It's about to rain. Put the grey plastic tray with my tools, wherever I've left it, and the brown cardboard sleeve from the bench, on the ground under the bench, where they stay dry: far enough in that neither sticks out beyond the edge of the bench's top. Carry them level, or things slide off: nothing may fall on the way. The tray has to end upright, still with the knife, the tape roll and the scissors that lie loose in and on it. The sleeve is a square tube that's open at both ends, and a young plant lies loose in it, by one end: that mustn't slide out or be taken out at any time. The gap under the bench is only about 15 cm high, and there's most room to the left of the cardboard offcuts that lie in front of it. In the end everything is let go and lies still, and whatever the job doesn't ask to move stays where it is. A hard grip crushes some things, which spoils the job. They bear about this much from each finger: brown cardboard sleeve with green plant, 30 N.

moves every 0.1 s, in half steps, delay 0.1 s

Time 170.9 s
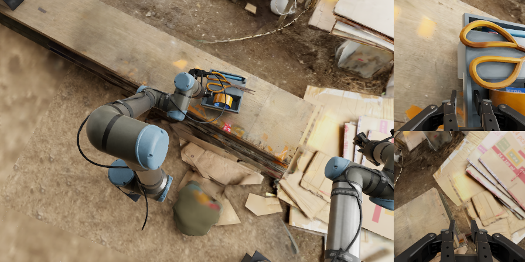C572 R657742315515591538555524420033 L506796396530591527594476477034

L509524506
L508524509
L506516506
L502508503500500500467
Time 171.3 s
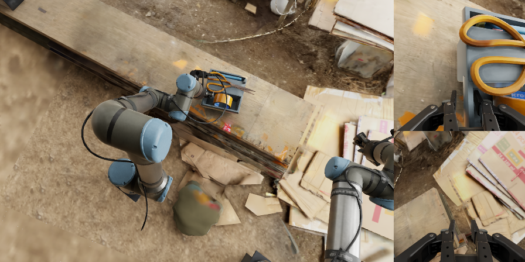C572 R657742315515591538555524420033 L507800398530591527594476477034

L500500500500500500467
L500500500500500500470
L500500500500500500485
L500500500500500500487
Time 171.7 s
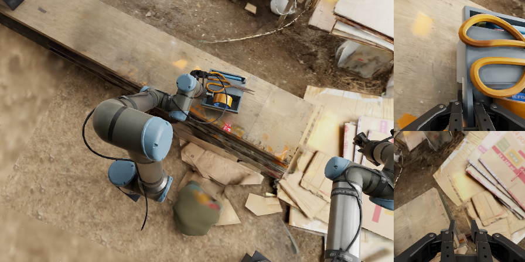C572 R657742315515591538555524420033 L508801398530591527594476477014

L500500500500500500487
L500500500500500500487
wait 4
L500492500
L500482500
L500474500
L502468503
L502468503
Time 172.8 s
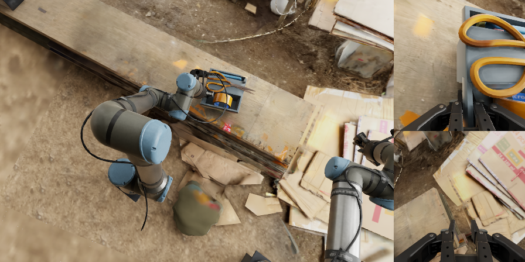C572 R657742315515591538555524420033 L507798397530592526594476477014

L502466503
L501468502
L501470502503500498490
L501482502
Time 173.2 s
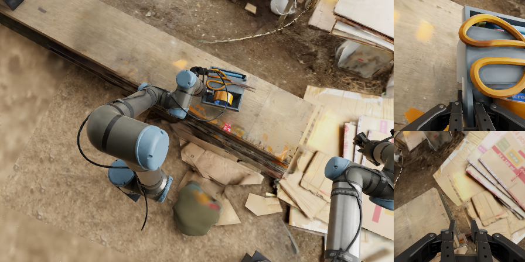C572 R657742315515591538555524420033 L507793397530591527594476477014

L501490502
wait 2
L494498506
L474498519500494500490
L446498539500488500490
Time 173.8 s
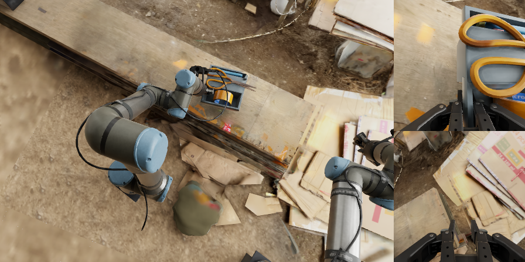C572 R657742315515591538555524420033 L507791398531591528594475477014

L414496554500482500490
L384496568500476500490
L355496574500472500490
L327496578500466500490
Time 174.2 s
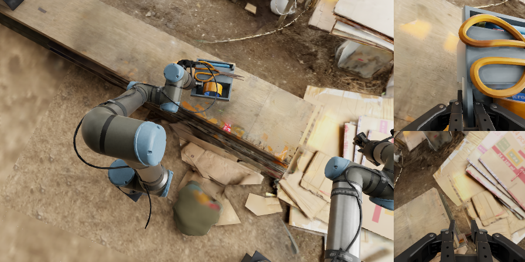C572 R657742315515591538555524420033 L490791408527591531596475488014

L303496574500462500490
L282496564500458500490
L266496548500458500490
L251494529500456500490
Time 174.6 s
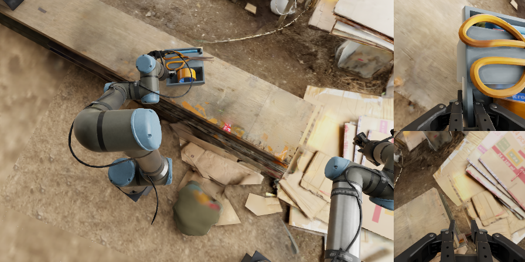C572 R657742315515591538555524420033 L453791421519591537596475512014

L243494508500454500490
L241496486500452500490
L245496462500452500490
L254496440500452500490
